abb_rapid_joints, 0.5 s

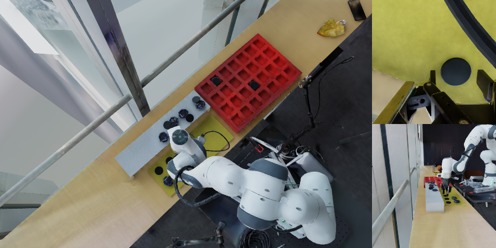R joints 47 38 -25 -117 31 150 -26, 549 199 24, 0 0 -100, -43 90 0, 59. Camera 341 362 1466, 20 -19 -96, -67 -74 1
MoveAbsJ [47.0,37.9,-25.5,-117.2,30.9,150.4,-26.4], vmax, fine, tool0;
g_MoveTo 59.0;

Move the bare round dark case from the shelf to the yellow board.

MoveAbsJ [53.1,31.8,-32.6,-119.1,28.6,145.0,-15.2], vmax, fine, tool0;
g_MoveTo 65.0;
